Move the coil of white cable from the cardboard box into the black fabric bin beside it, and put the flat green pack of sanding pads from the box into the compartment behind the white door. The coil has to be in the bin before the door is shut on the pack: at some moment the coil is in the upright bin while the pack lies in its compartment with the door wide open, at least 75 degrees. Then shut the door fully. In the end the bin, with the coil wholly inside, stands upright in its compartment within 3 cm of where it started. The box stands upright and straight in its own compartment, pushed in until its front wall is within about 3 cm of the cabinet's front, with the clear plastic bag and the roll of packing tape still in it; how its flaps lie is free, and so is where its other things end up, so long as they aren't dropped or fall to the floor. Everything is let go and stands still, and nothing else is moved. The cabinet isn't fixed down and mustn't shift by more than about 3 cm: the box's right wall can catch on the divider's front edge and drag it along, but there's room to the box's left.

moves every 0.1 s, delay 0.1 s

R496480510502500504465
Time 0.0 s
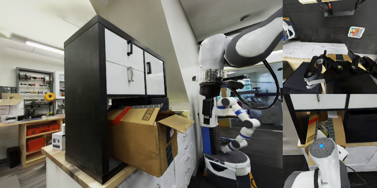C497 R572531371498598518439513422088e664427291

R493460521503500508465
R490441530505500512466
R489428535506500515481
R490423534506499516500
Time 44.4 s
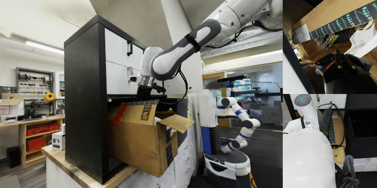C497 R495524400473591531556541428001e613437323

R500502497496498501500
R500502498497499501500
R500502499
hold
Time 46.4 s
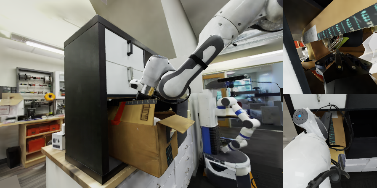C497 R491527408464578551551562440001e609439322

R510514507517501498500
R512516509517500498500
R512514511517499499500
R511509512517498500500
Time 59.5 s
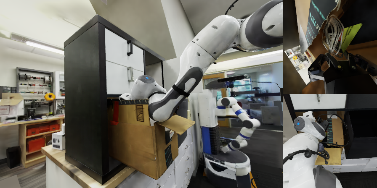C497 R474542418462571559513568427058e590456326

R517466485497498497490
R521462480497497497490
R524460474495495496460
R527460469494494496460
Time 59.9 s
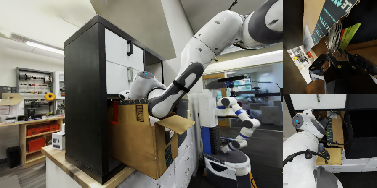C497 R476538418464572560514568428050e592454325

R530457465492494495460
R533454463491493495460
R534451461491493495460
R534451461491492495490
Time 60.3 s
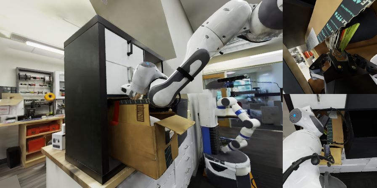C497 R481530413467576556520564425047e599447324

R536449460490492495490
R536448460490492496490
R538443460490492497490
R539440461490492498490
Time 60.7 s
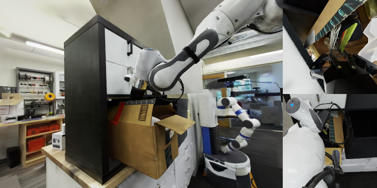C497 R487521408470581550525558422045e607440323

R540437461490492499490
R540436461491491500490
R541434462492492502490
R543434464492493503490
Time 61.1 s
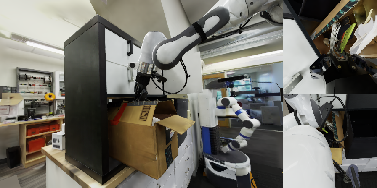C497 R495504402471586542529550418044e618433319

R546432467493496506490
R549429470494498508490
R540447473496498507490
R542447473496499508490
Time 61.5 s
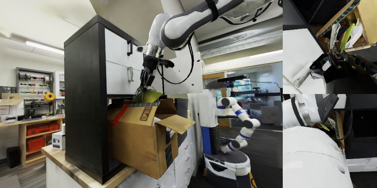C497 R505487398468587538525547415044e630429316

R543446473496500509490
R534458475497499507490
R526470477497498506490
R517483477498497504490
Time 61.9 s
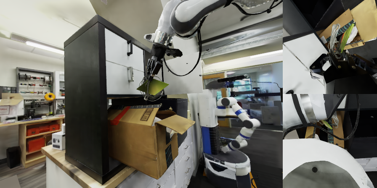C497 R513474397465585538520547414044e639426313

R510492478498496503490
R508495479498496503490
R507493479498496503490
R508491482499496503490
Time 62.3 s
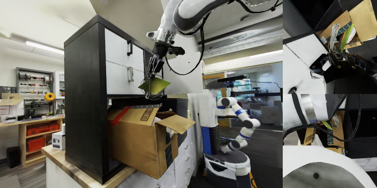C497 R515473395464586537520545413044e642426311

R508490488500497503490
R507491494501498502490
R505494498
R501498501
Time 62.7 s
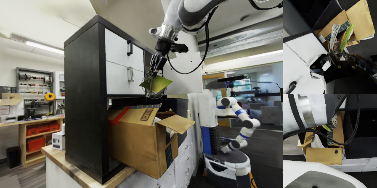C497 R517471391461585535520545413044e646425310

R497501502
R495502503
R495502503
R495501503
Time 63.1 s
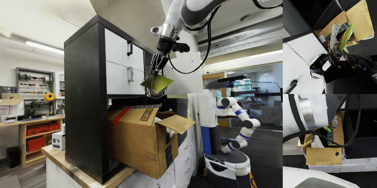C497 R518471391461585535521546413044e647425309

R495501503
R495501503
R496500503
R496500503
R497498502
R498497502
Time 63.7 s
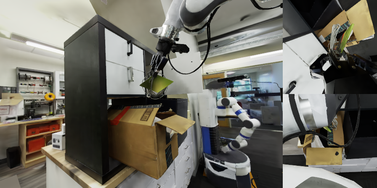C497 R517471391461585535521546413044e646425309

R499497502
R500498501
hold
hold
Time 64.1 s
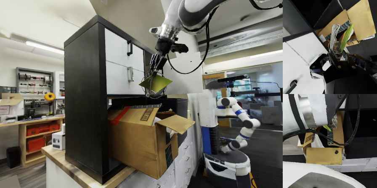C497 R516471391460585536521546414044e646425309

hold
hold
hold
hold
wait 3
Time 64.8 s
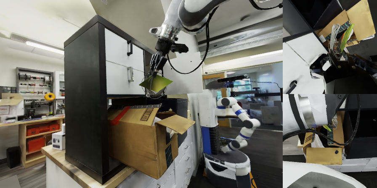C497 R516471391461585535521546414044e646425309

hold
R510495510498506504490
R521491520496513508490
R520491519496512508490
R526488521495514511490
R529485520494516514490
